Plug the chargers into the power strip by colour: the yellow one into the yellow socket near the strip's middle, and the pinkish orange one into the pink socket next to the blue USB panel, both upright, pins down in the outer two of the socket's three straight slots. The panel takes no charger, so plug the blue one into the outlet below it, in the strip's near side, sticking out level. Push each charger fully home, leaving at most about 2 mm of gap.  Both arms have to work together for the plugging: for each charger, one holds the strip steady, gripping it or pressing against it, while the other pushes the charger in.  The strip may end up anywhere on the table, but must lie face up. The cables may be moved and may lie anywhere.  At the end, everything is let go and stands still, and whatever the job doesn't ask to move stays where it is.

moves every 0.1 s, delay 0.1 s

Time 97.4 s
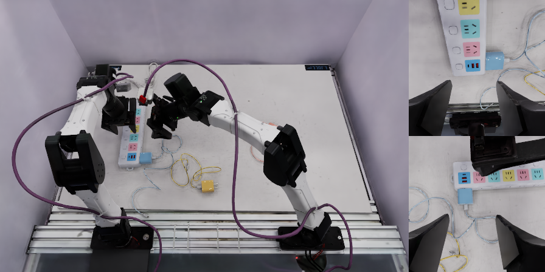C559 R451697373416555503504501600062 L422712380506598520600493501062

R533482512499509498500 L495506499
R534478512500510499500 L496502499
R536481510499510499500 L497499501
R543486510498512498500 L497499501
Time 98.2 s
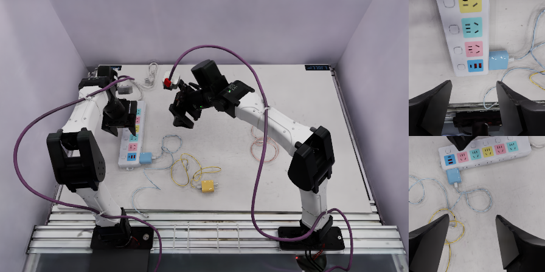C559 R472686378419556517521500598062 L422714380505598517600495499062

R535491508498511499500
R537490507499511499500 L502492498505501500500
R538492504499511499500 L504484496510502499500
R545496502497513498500 L506477494515504499500
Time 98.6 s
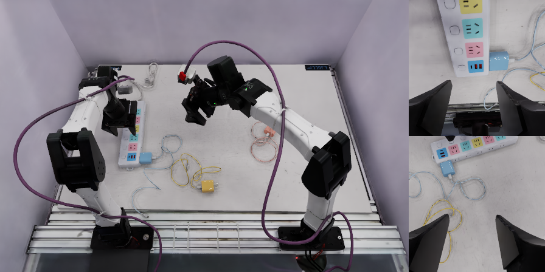C559 R482681379421556525530500595062 L422714379505598518600495498062

R536496503498511498500 L506474497515504499500
R537494503499512499500 L508472500517505499500
R538497500498512499500 L510475502517506498500
R546501498497514498500 L513479499517507498500
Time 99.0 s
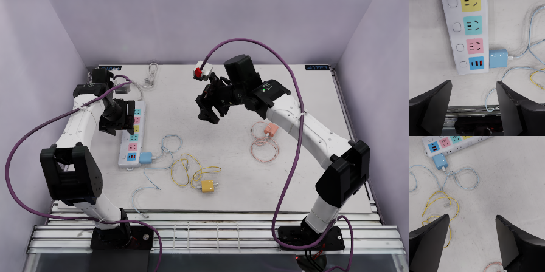C559 R494678378424556533540500592062 L422708377504595531600497496062

R536500502498512499500 L511481500514506498500
R536499500498512499500 L515479505516507498500
R537503497498512499500 L518479509517508498500
R545507495497514498500 L522480509518509498500
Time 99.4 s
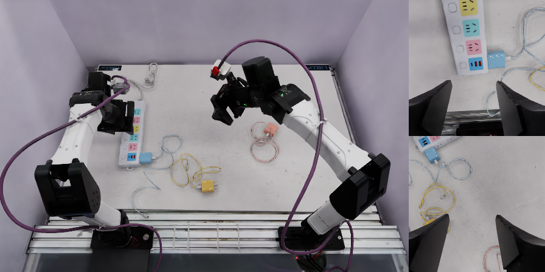C559 R505675377428556540549500587062 L423704376506591542600498491062

R537505497497512498500 L519482508515508498500
R536503496498512499500 L524480516516508498500
R536506494497513499500 L529481522516509498500
R544513491496515498500 L536483526517511499500
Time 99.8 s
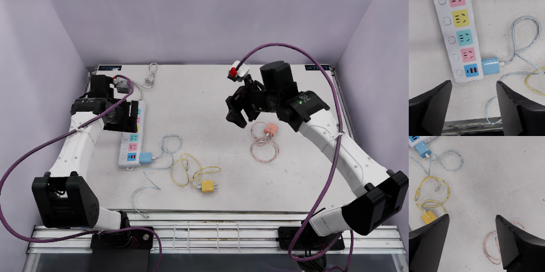C559 R516674373432556548558500582062 L428701378509585552599499484062

R535510494497512499500 L528485520514508499500
R534509493498512499500 L529486523513506499500
R535513491497513499500 L530487527512505499500
R542518488496516499500 L537489532512506499500
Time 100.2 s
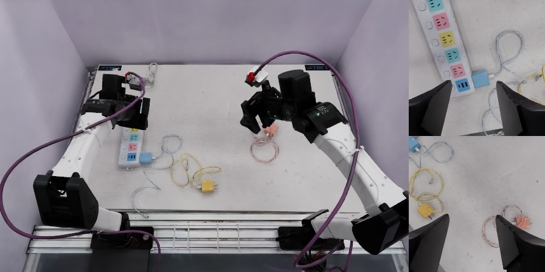C559 R527675369438556555566500575062 L437699383514580559597502475062

R533514492496513499500 L531491527509504498500
R532514491497513499500 L532491529509502498500
R532517490497513499500 L534487531510501497500
R539525486496516499500 L541485535511502497500
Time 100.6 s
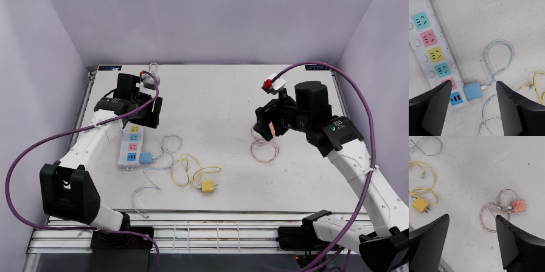C559 R537677365445556562575500567062 L446702388516579560595504470062

R531519490496513499500 L535485530510502496500
R529518489497514499500 L535486528509502496500
R529522488496514499500 L536486526510501496500
R536531484495517499500 L544486529510502496500
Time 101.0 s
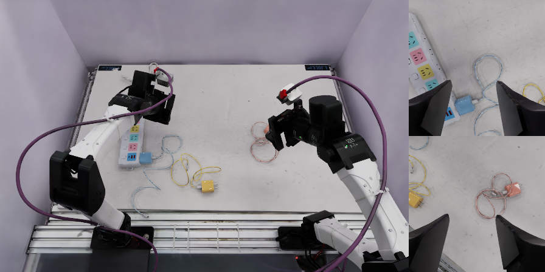C559 R546681359452555568582500558062 L455703393519577561594505466062

R529523489496514499500 L538487524509502496500
R528523489497514500500 L539488522509501495500
R527527488496515500500 L539487522509501495500
R533535484495518500500 L547487524510501495500
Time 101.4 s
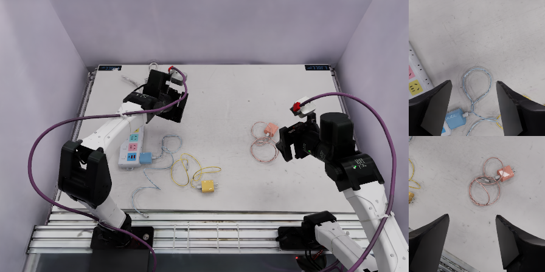C559 R555686353461555574589500547062 L465705397522575562592505462062

R525527489496514500500 L540486521509501495500
R516516496497509500500 L542488518509501494500
R507509503496505500500 L541489516509501494500
R504511505495503499500 L549488518510501494500
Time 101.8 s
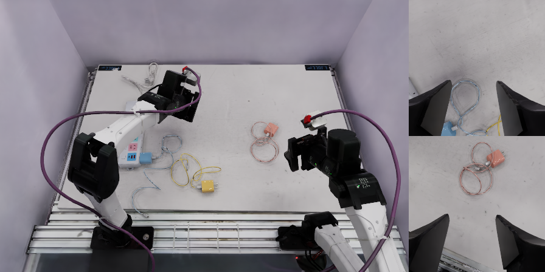C559 R560689349469553578593500537062 L476707399525573564591506458062

R503511505495503499500 L556491516509502493500
R503510505495503499500 L558492513509503493500
R502509504496502500500 L556491512509502492500
R502506503497502500500 L540487512508500493500
